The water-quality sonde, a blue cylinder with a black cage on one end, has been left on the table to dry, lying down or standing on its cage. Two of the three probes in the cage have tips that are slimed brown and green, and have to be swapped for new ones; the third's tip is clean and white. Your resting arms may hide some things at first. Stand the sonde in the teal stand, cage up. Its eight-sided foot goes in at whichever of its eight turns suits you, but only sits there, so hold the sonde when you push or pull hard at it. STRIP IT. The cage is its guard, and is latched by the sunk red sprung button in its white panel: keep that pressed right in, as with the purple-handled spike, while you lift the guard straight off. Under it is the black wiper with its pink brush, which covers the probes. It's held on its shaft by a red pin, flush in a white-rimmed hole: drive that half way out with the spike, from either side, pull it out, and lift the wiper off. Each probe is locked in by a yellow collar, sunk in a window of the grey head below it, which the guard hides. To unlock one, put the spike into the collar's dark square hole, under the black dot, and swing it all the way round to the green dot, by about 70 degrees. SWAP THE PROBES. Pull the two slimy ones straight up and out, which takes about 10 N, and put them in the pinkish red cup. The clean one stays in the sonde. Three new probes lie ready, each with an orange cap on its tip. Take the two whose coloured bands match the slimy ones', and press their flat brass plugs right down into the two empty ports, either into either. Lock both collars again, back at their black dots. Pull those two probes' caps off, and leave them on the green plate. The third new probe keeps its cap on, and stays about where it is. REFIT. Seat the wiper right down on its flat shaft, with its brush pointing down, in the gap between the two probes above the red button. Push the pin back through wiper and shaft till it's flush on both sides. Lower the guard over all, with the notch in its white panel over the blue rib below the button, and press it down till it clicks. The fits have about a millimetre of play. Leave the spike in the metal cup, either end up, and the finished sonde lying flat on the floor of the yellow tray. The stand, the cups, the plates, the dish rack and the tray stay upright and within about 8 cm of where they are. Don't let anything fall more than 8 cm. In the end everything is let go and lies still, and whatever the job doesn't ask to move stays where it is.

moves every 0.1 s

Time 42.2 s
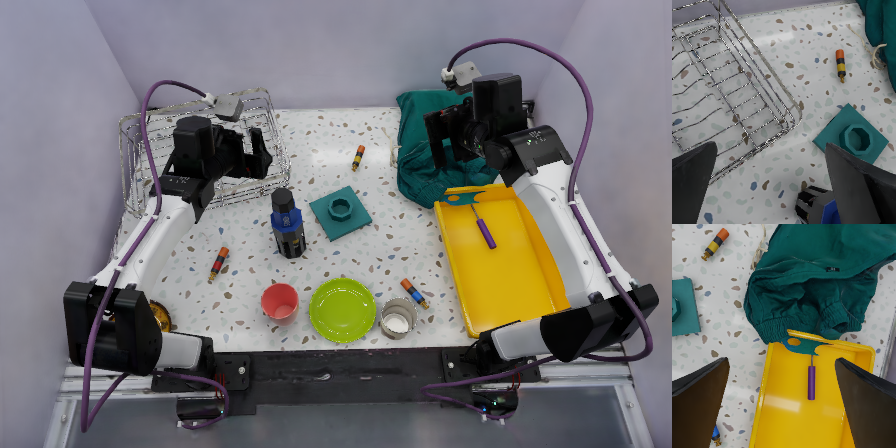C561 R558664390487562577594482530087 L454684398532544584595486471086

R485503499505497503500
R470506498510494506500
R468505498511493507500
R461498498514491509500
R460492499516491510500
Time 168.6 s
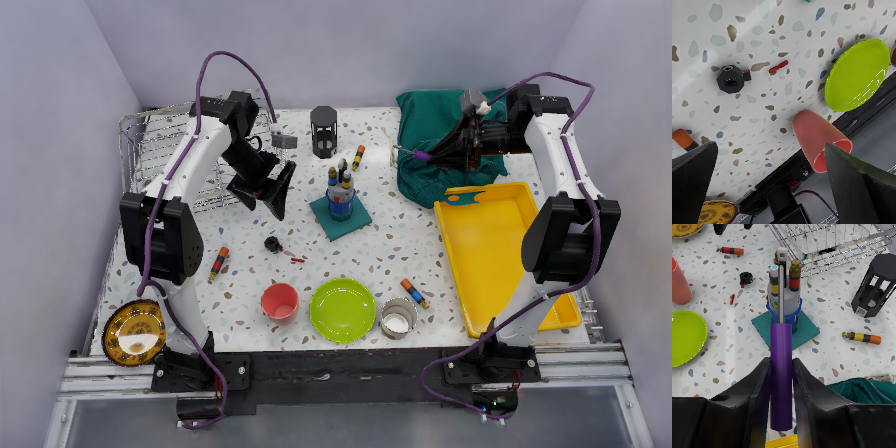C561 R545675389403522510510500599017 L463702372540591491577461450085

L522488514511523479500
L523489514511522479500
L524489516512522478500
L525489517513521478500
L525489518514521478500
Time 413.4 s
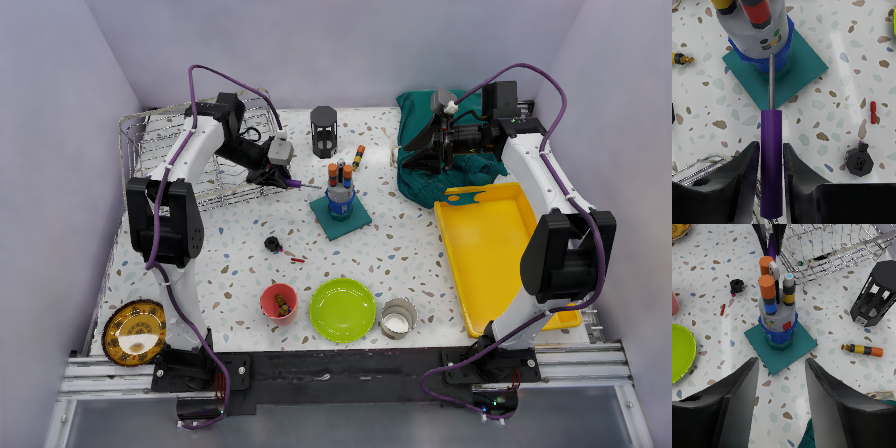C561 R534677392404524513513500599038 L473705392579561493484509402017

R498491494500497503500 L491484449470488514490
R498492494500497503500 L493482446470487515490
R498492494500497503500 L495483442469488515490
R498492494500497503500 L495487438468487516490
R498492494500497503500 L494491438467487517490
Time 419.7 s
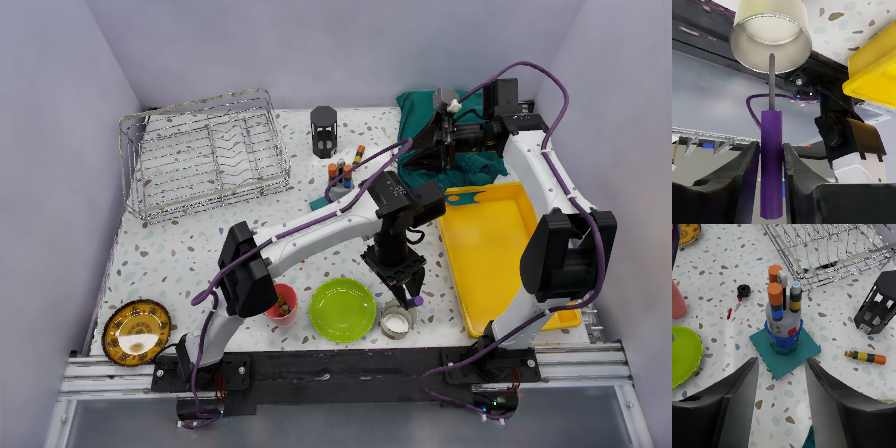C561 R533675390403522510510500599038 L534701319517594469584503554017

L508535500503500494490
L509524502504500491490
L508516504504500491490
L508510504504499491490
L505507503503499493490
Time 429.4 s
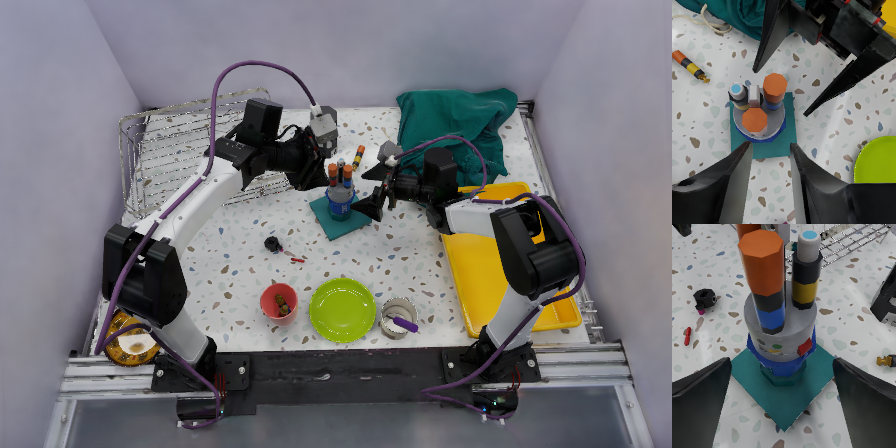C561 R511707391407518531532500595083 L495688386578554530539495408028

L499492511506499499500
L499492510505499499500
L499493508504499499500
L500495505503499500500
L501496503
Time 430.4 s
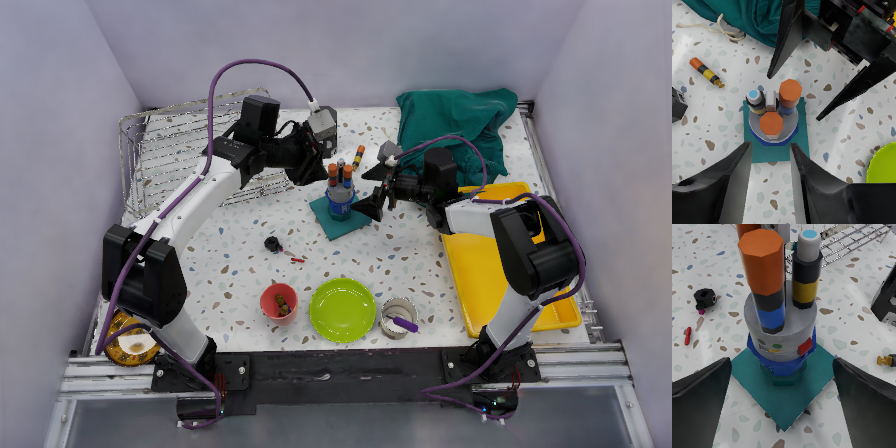C561 R511707390407518531532501595083 L494686389578552534541500409028

L501499499
hold
hold
L500501498
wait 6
R493500504500501500500 L507503503500499499500
R486501508500502500500 L513505507
R487502508 L513505508
R484507507 L516508509
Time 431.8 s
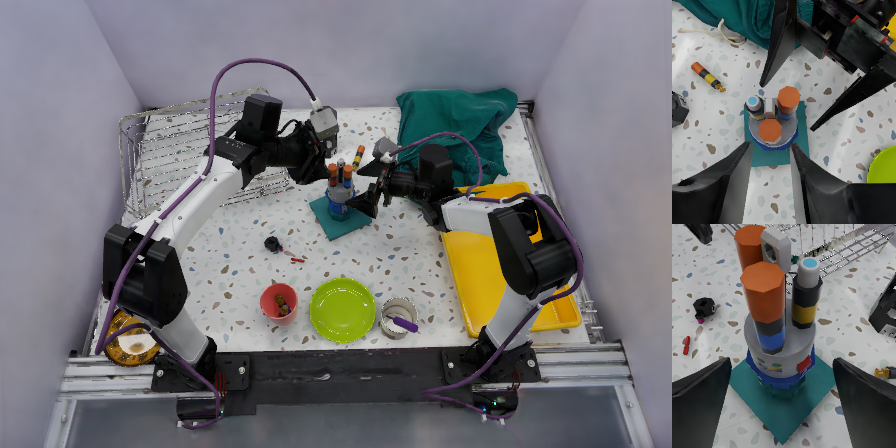C561 R507705392407517531532499595083 L496686390578552535540501408028

R487511507498502499500 L516512509
R486510508 L515514510
R489508507 L512512509
R491508505 L508510508
R492508505 L506508507
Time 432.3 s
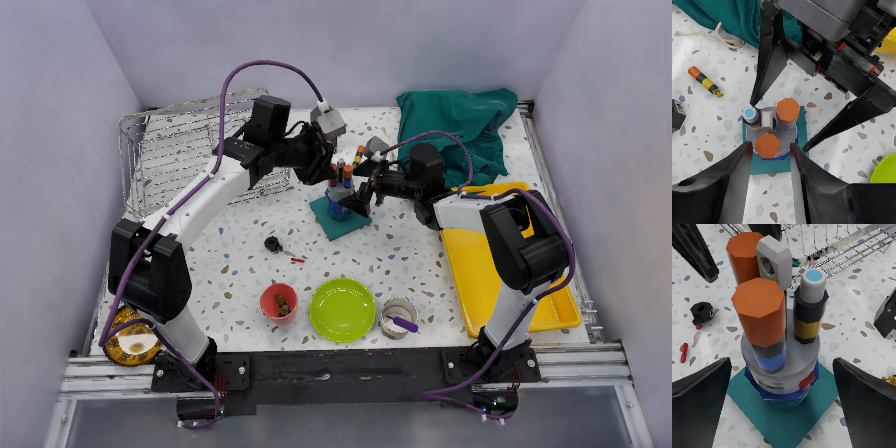C561 R504707393407518531532500595083 L499687391578552535540501409028

R490507505 L506507506499499500500
R488507505500501499500 L505508505
R488507504 L505508504
R491507504 L504508503
R495508503 L503505502
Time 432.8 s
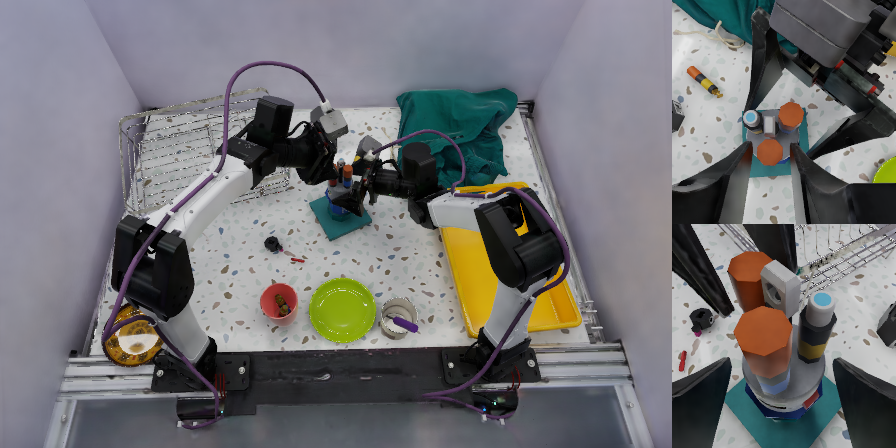C561 R500706393407518531531500595083 L500689392578552535541500409028

R498509503 L502502501
R499508503
R499508503
R498508503
R498508502
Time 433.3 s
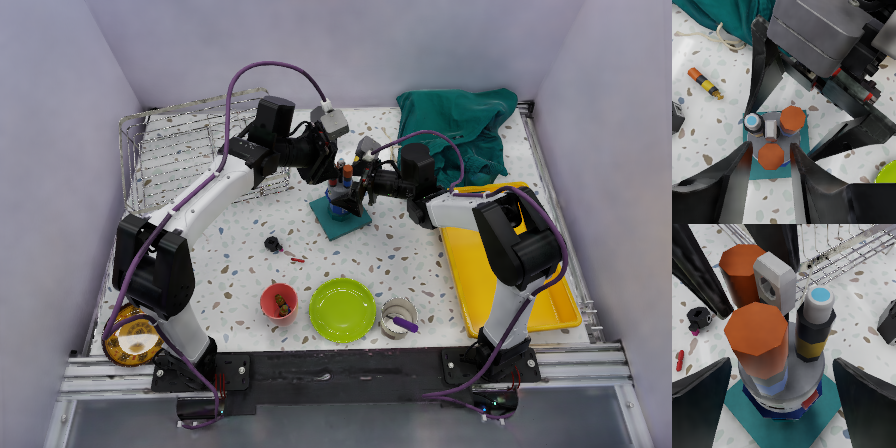C561 R500708394407519532532500595083 L500689392578552535541500409028

R498504501
hold
R500497501
R500497501
R500497501
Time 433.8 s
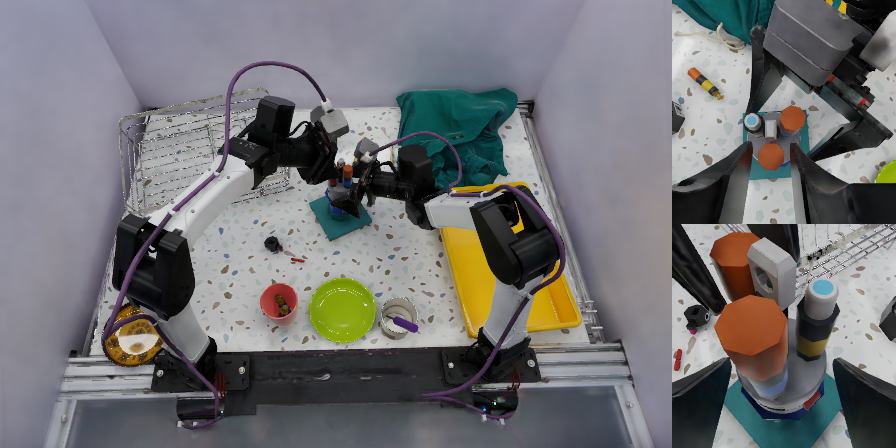C561 R500709394407520532533501594083 L500689392578552535541500409028

R500497500
R500498500
hold
hold
hold
hold
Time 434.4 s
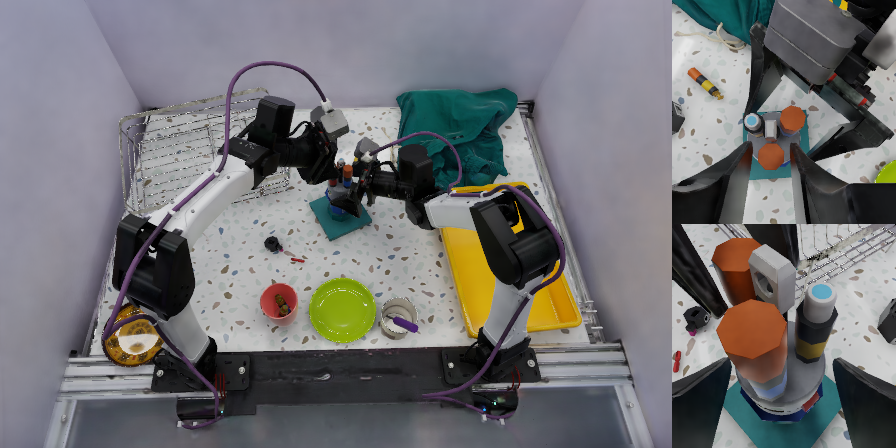C561 R499709394407519532533500594083 L500689392578552535541500409028

R500500500500499500460 L499501499499501500472
R500500500500499500460 L499501499499501500472
R500500500500499500460 L499501499499501500481
R500500499500499500460 L499501499499501500482
R500500500500499500460 L499501499499501500482
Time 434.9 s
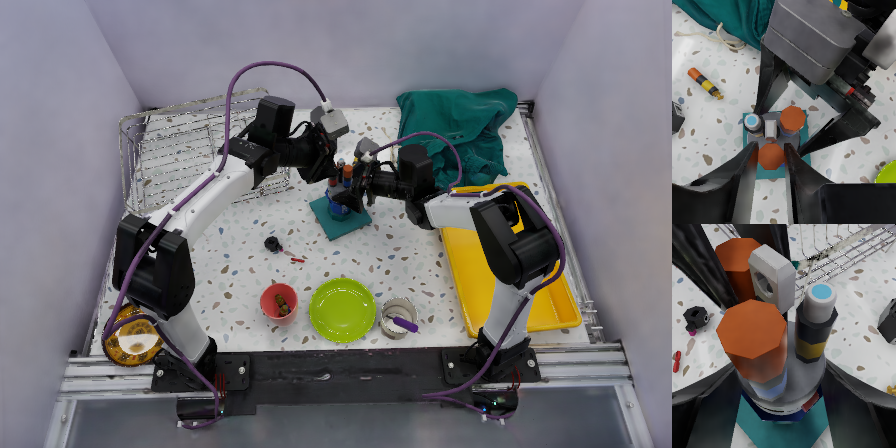C561 R499709394407519532533500594060 L500689392578552535541500409019

R500500500500499500460
R501505498498499499490 L500496499500501500490
R502510497496500498490 L501490500501501499490
R503514496495500498490 L502484501502501498490
R503517495493500497490 L502480502503501498490
R503518495493500497490 L503480502503501497490
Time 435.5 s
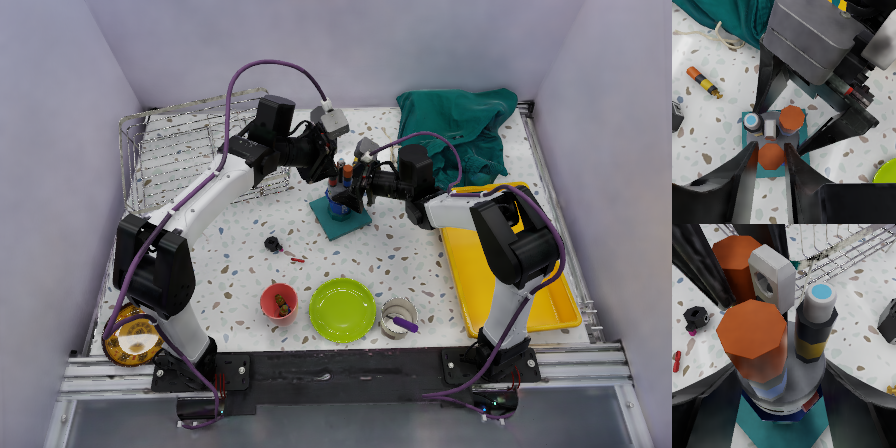C561 R499709394407519532533500594060 L500689392578553535541500409019

R503517495494500497490 L503480503504501497490
R503516495494500497490 L503481503504501497490
R502508497497499499490 L497478498502501498490
R500499500500499501490 L492474494500501500490
L493475494
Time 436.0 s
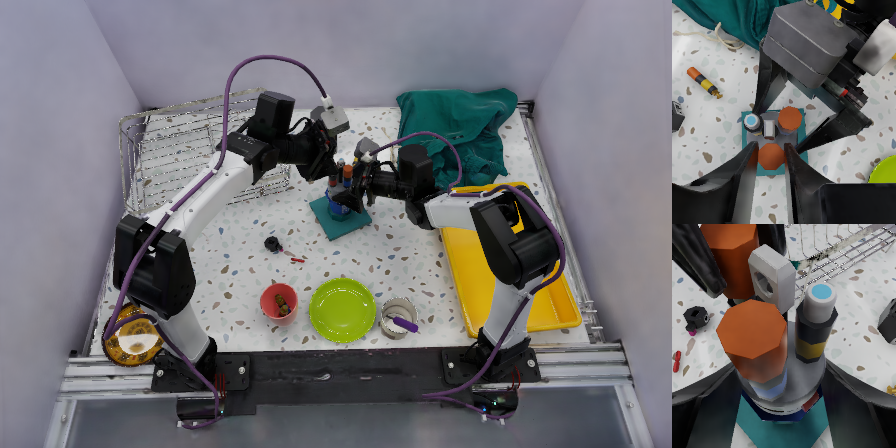C561 R499709394407519532533500594060 L500686391578553534541499409019

L494478495
L494485496
L495487498
L496485501503500498490
L497484502504500498490
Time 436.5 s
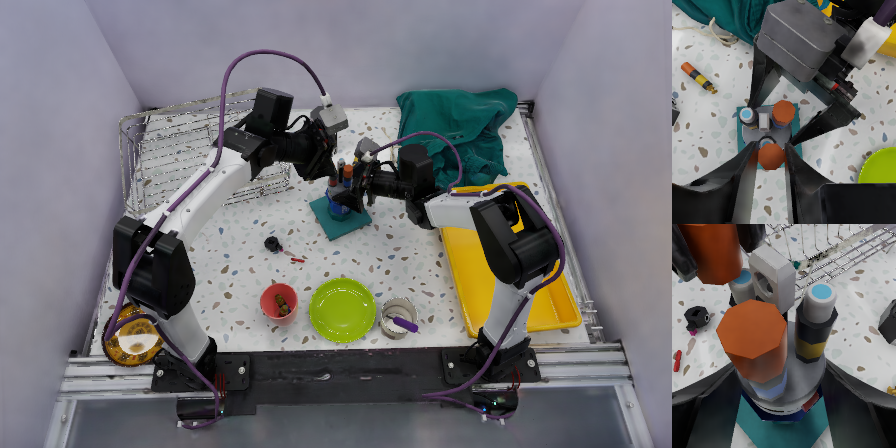C561 R499709394407519532532500595060 L499685390577555532540497408019

L498484501504500498490
L500487500504500498490
L501493500
hold
L501504502
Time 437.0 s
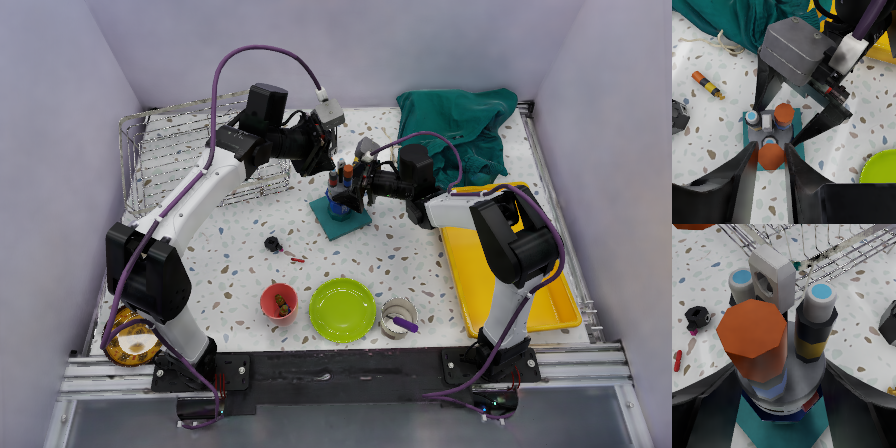C561 R499709394407519531532500595060 L498680390578552534540500408019

L501504502
L501504502
L501504502
L501505501
L501505501
L500506500
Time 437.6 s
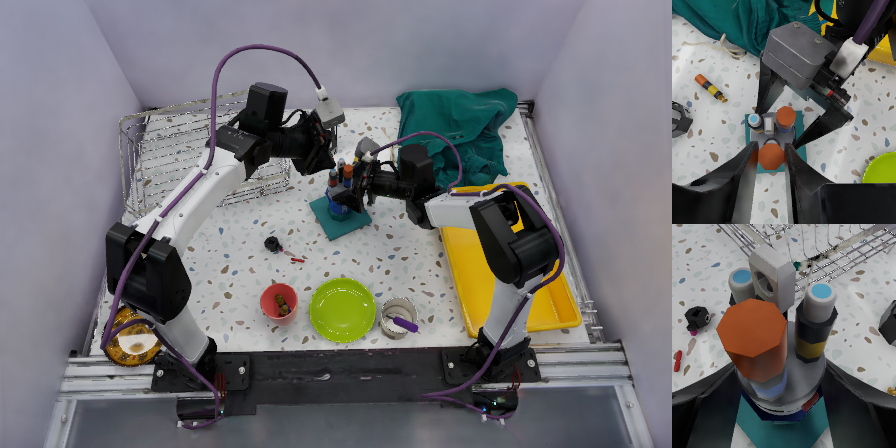C561 R499709394407519531532500595060 L499680390579551535540501408019

L500506500
L500507499
L500507499
L500507499
L500506499
L500505500
L500503500
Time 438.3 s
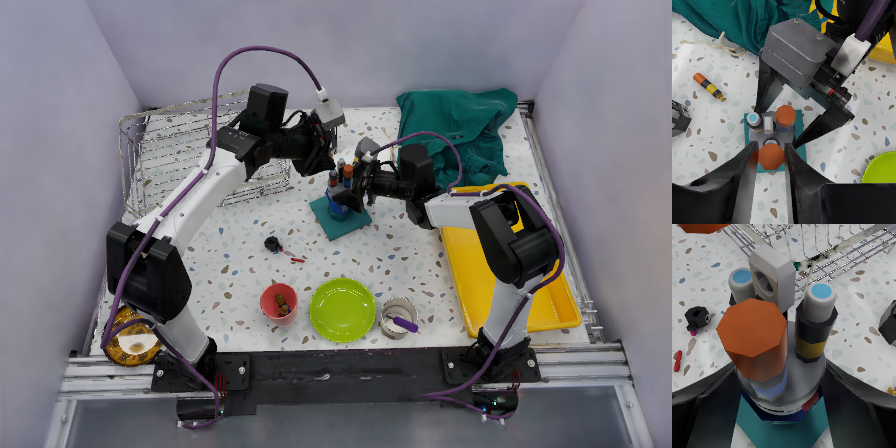C561 R499709394407519531532500595060 L499681390579551534540500408019

L500503500
hold
hold
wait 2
L492497488501503496490
L484495475503506492490
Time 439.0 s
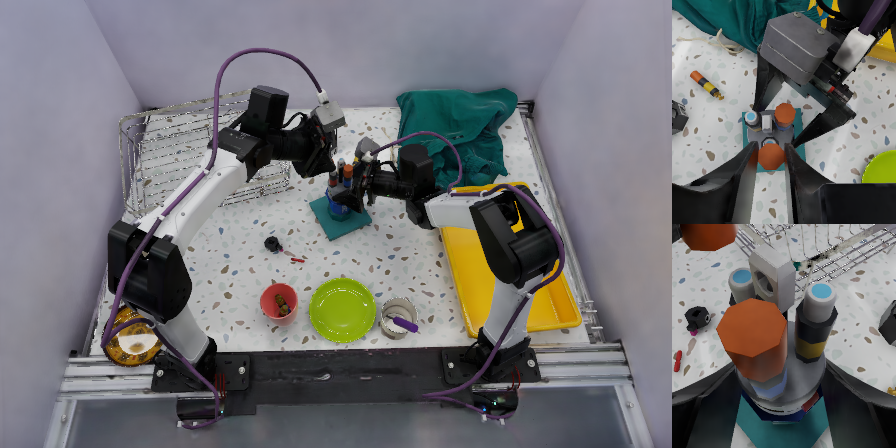C561 R499709394407519531532500595060 L498684389579552533539498408019

L479491468504508489490
L486487467507507493490
L498489470509507497490
L506504470508507502490
L510518468504507505490
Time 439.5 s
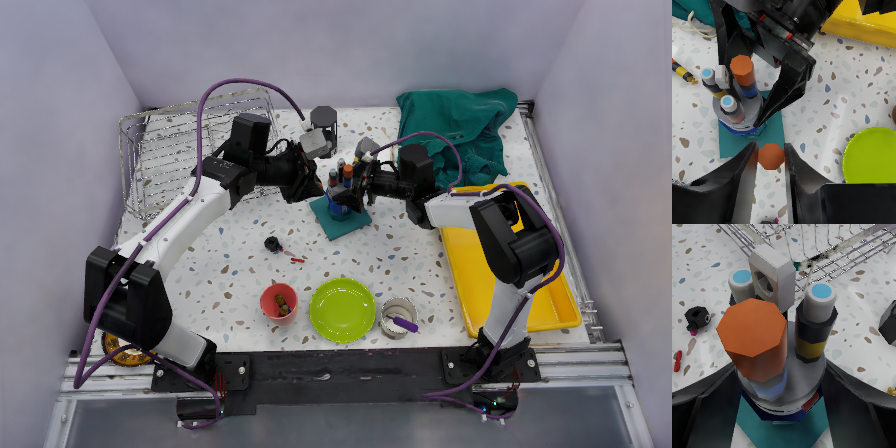C561 R499709394407519531532500595060 L494689377582550528534496406019

L511522468504507506490
L510517472505505505490
L510515472506505505490
L510514473507504504490
L510514474507504504490
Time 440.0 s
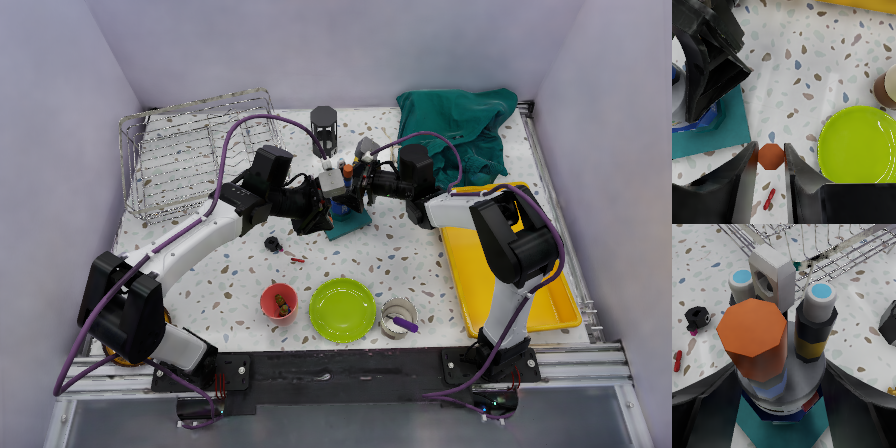C561 R499709394407519531532500595060 L498701363580557519525496403019

L510516473506504504490
L511516474506504504490
L512515476506504504490
L512516475505504503490
L512516475505503503490
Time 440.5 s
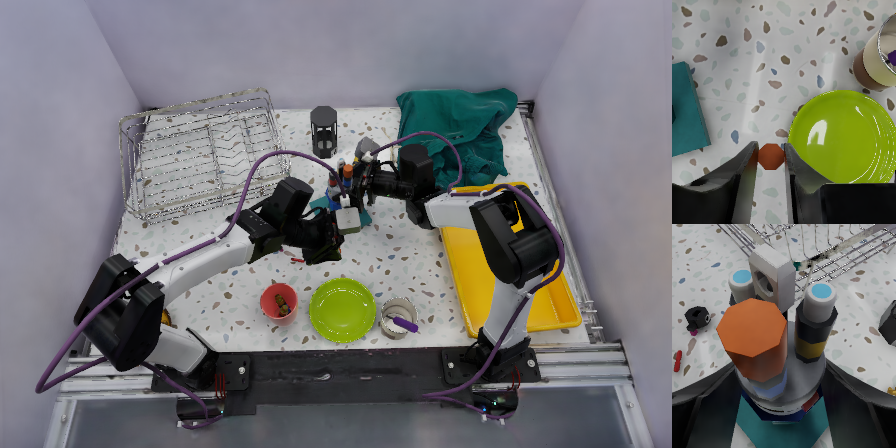C561 R499709394407519531532500595060 L503713351576563512517499401019

L512516476504503503490
L513516475504503503490
L515516476504503502490
L514518475503503502490
L514522477502503502490
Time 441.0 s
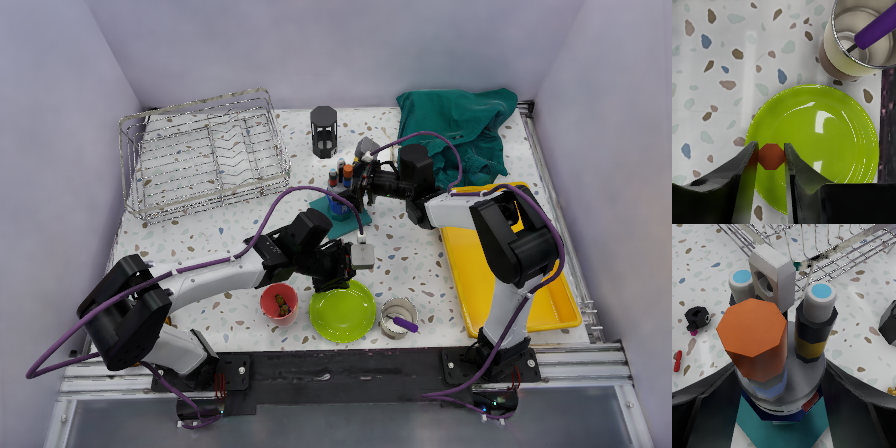C561 R499709394407519531532500595060 L508722338574567506508501400019

L513522482502502502490
L512521486502501501490
L510513491
L506510496502499499490
L504508500502499499490
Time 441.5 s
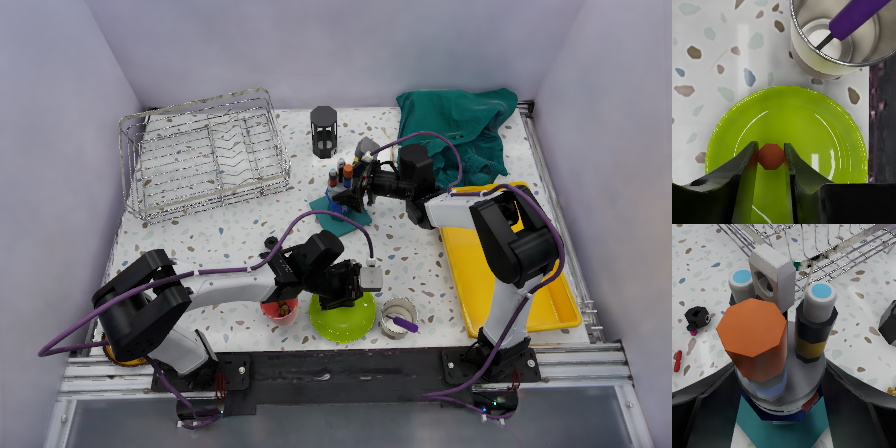C561 R499709394407519531532500595060 L510730332572570503504501400019

L501509501501499500490
L500509500
L500508500500499501490
L500506500
L500507500
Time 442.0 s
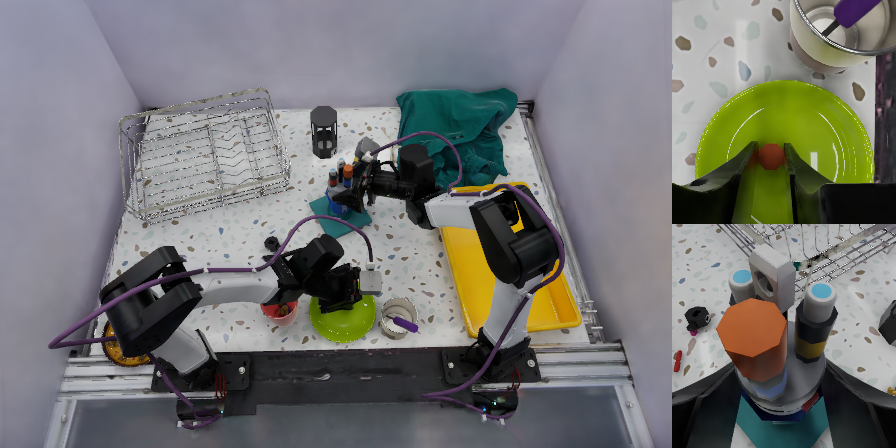C561 R499709394407519532532500595060 L510734331571571502504500400019

L500507499500499501490
L500505499
L502502500
L501501500
hold
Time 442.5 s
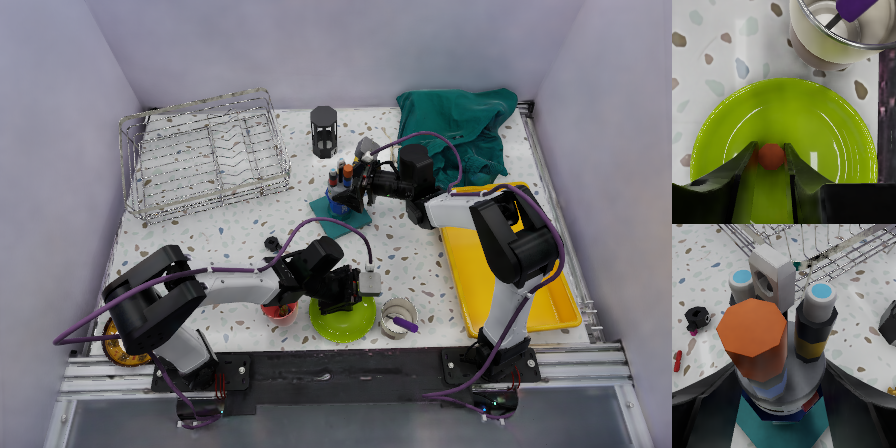C561 R499709394407519532532500595060 L510735331571571502504500400019

hold
hold
R500500499500500500527 L500501500500499501523
R500500499500500500527 L500501500500500501523
R500500500500500500526 L500500500500500501522
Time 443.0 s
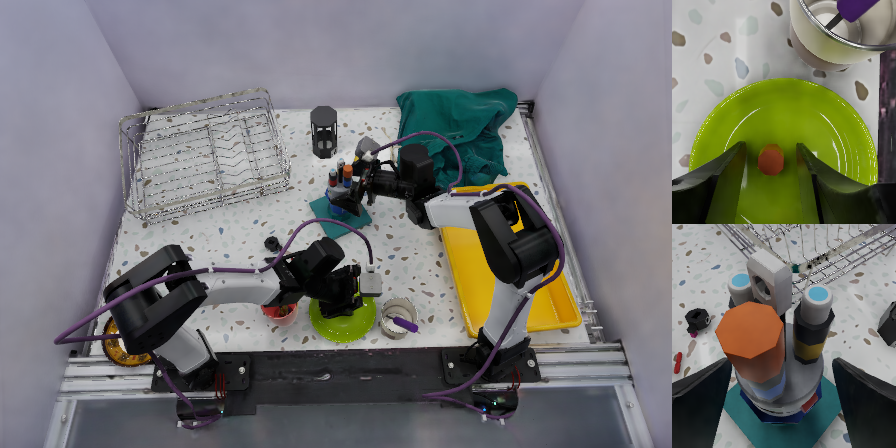C561 R499708394407518532532500595084 L510736331570571503504500400040

R501502499
R501503499 L500498500
R501503499 L500498500
R501503499 L500498500
R514502491498499498500 L497484499498500501500
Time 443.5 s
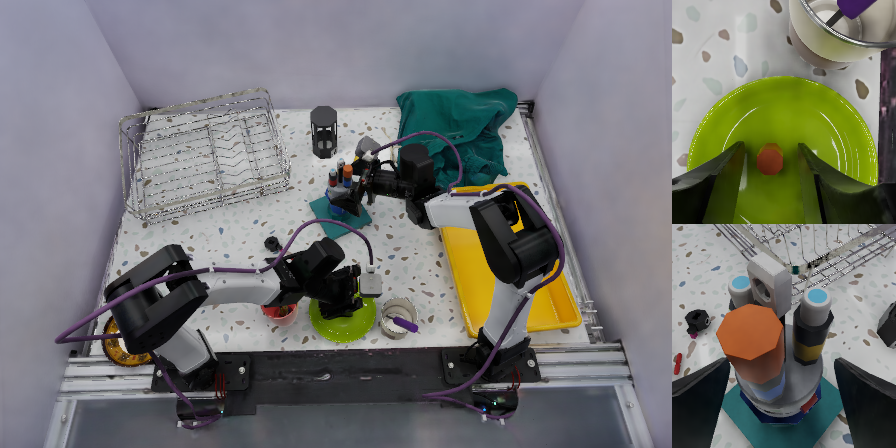C561 R499708394407518532532500595086 L509736331569572502504499400041

R527502484496498497500 L495470497497500503500
R529502483496498497500 L496466498497500502500
R530498485495500496500 L503457507500498495500
R527497488494502495500 L505458514502496490500
R526501487492503494500 L507461518502495487500
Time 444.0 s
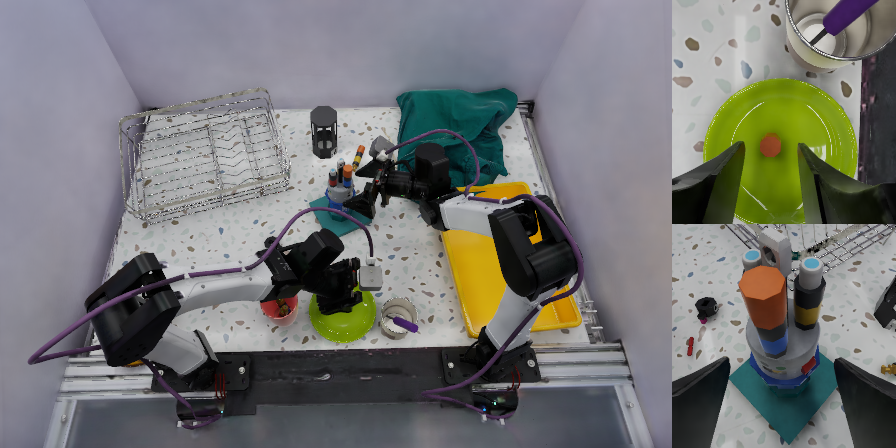C561 R507706391407520532533502594086 L509727331569572503505499400041

R524494487489506491500 L510450528504493481500
R523488489487509489500 L513440536506492476500
R517476492488512486500 L514435543508491472500
R513461499490515486500 L513433547509491470500
R508459503493515485500 L507441548510492470500
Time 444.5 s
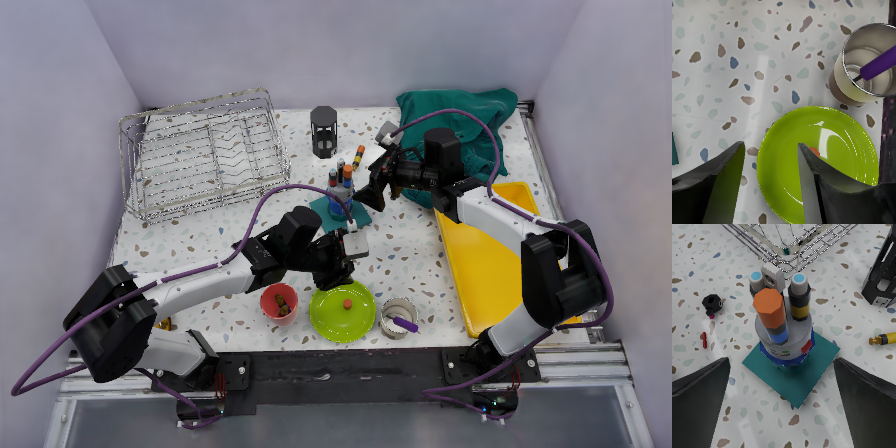C561 R512693389414532539544507590086 L509712344582555518520502402041

R504466500494514485500 L501449547510493471500
R505485498493512487500 L500461535509496476500
R506501498493512487460 L494471532508496478540
R506507499494512487460 L491476532508496478540
R504504501496511488460 L488480532508496480533
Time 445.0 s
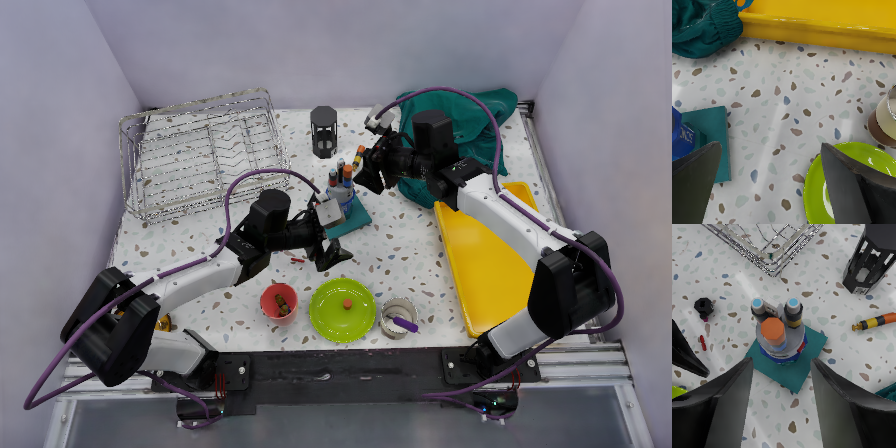C561 R511686389424545548555503584046 L505703359589532531532504405080

R500501501498509490484 L485485536507494481505
R498502502498509491488 L484486536508494481500
R497506501497508491500 L484486534508494481500
R496504501498505494500 L481490536508493482500
R497502502498502497500 L482489535508493484500
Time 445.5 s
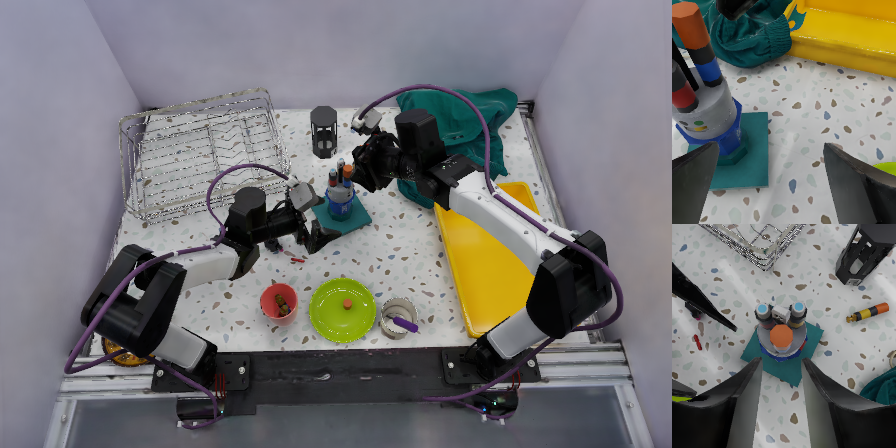C561 R509685388431551552559498580033 L497705373589516543543500410083

R499501503499501499500 L482489534508493485500
R499500503 L486488525507495488500
R499499503 L495491519507496491500
R499499503 L501494515506498494500
R499499503 L503498515505498496500
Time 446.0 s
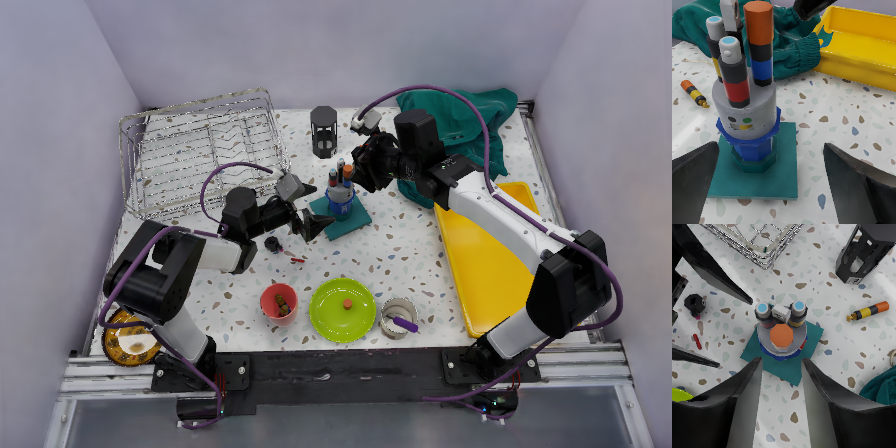C561 R509685388431551552559498580033 L494707381587507549549498413083

R499499503 L503498517504497497500
R499499503 L503493518505497497500
R499500503 L503489519506496497500
L502489518506496498500
L502491517505496498500
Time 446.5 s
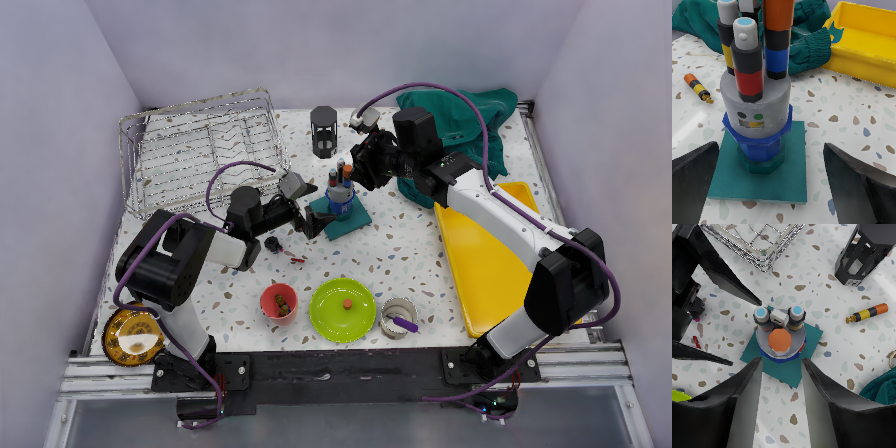C561 R509685389432551552560498580033 L494710385586507551552497414083

L502492516505497498500
L503493514505498498500
L502491511505498498500
L502488509506499498500
L502486508506499498500
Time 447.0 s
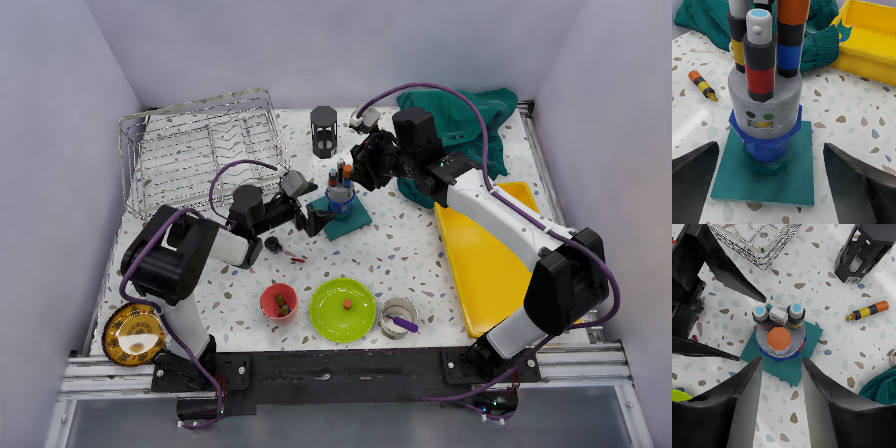C561 R509685389432552552560499580033 L494711387585508553553497415083

L502486507506499497500
L502486507506499498500
L502488506505499498500
L501493504503500499500
L500497502
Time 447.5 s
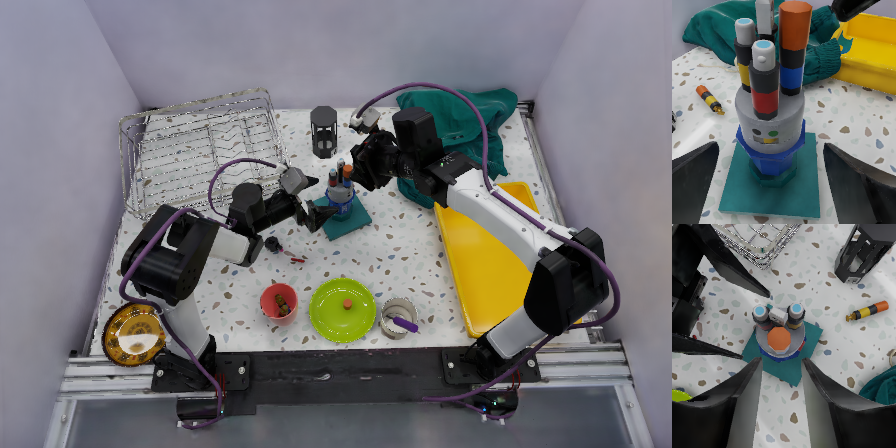C561 R509685389432552552560499580033 L495708388585503553553500415083

hold
L499502500
L499502500
L499502500
L499502500
L499502500
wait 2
R493501505501500501500 L506503505499499500500
R487503509 L511504509
R487503509 L511503509
R487504510 L513502508
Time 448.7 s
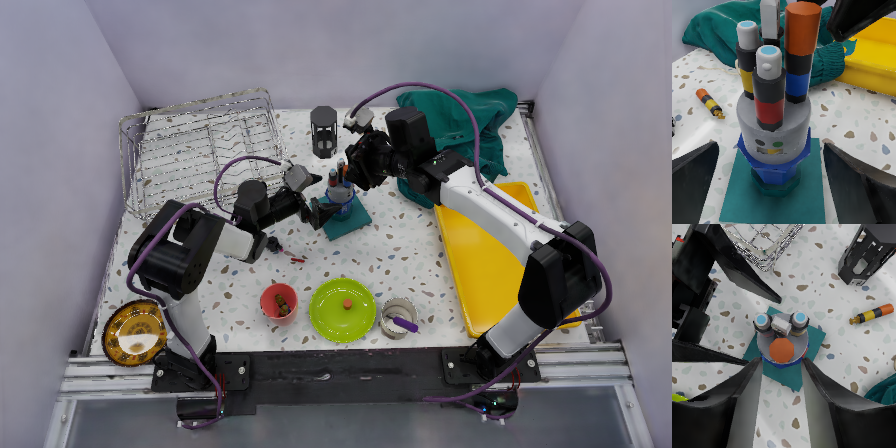C561 R506688390432553551560499580033 L497709391585503553553500415083

R490503509 L513501506
R489500510503500502500 L514502507
R491499508503500502500 L510503505
R494497506503500502500 L508504503
R497495504502500502500 L507503503
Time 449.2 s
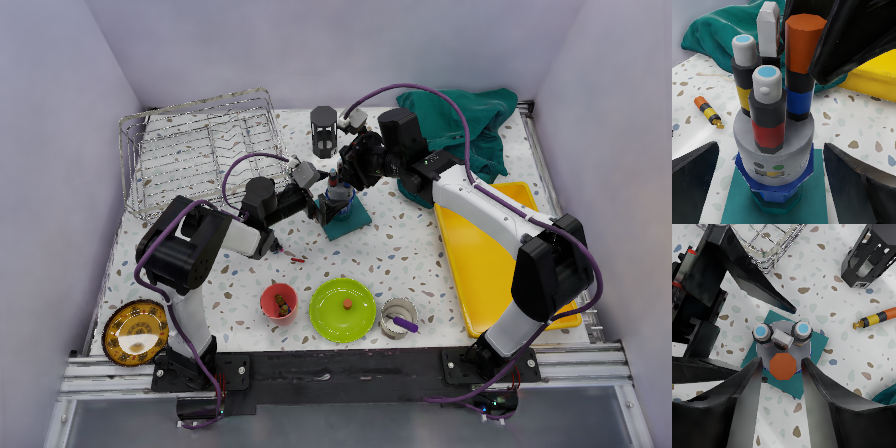C561 R504690391432553551559499580033 L501709393585502553553501415083

R498495503 L509503503
R498495503 L511503502
R498496502 L511503502
R498497502 L508503501
R498497502 L505503501
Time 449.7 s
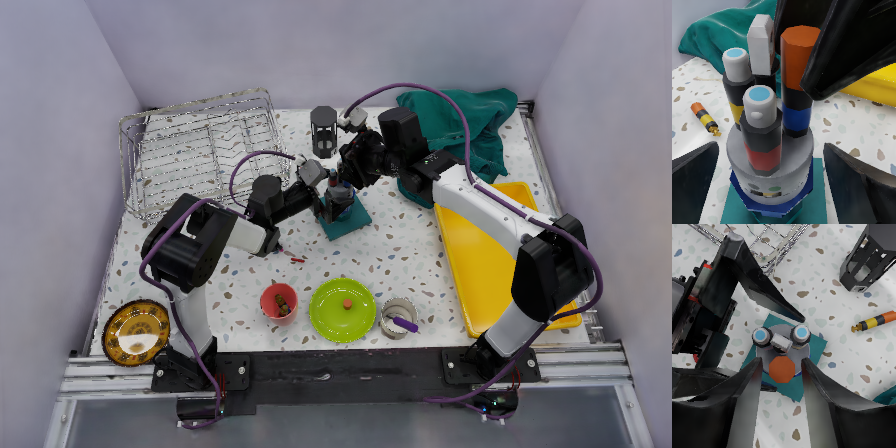C561 R504689392432552551560499580033 L504708394585502553553501415083

R499499501 L502503500
L502503500
L502503499
L502503499
L502502499
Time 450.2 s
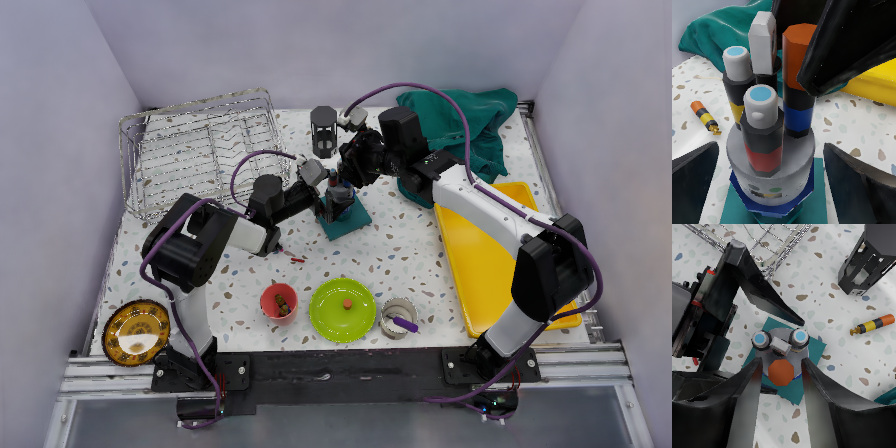C561 R503688392431551552560499580033 L504709395584503554554501416083

L502502499
hold
hold
hold
hold
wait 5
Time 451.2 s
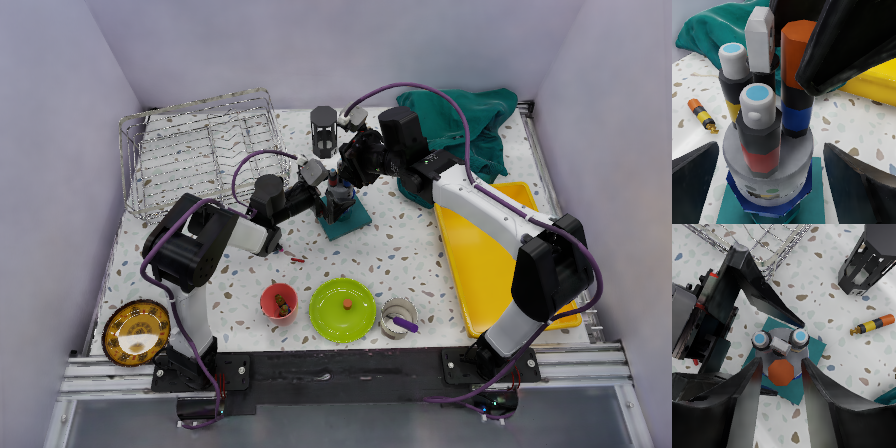C561 R503688392431551552560499580033 L505709394584504554554500416083

R500501499500500499468 L500499500501501500460
R500501499500500499468 L500499500501501500460
R500501499500500500479 L500499500501501500460
R500501499500500500482 L500499500501501500460
R500501499500500500482 L500499500501501500460
